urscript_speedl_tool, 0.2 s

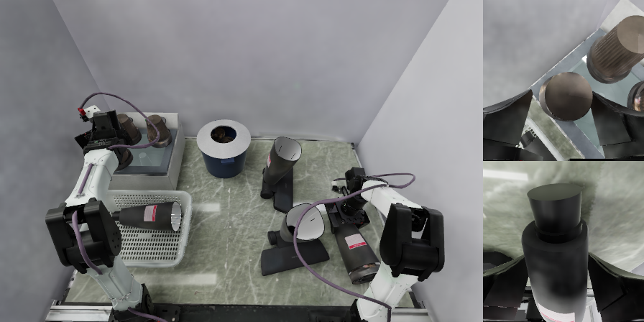R 399 837 354, 0 100 1, 99 0 11, 80. L -461 631 559, -65 49 58, 67 1 74, 87. Camera 867, 2 78 63, 100 -2 0

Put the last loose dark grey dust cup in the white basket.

speedl(in_tool([0.006, -0.003, 0.003, 0.01, 0.03, 0.00]), a=5) # right
rq_move(139) # right
speedl(in_tool([0.000, 0.000, 0.000, 0.00, 0.00, 0.00]), a=5) # left
rq_move(0) # left
